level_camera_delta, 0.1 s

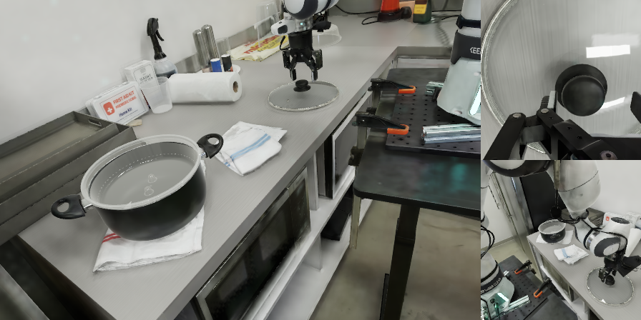R 149 413 1070, 2 100 -2, 76 -3 -65, 72. Camera 476, -10 55 83, 99 17 0

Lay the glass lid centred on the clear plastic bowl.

R494511507502500502499
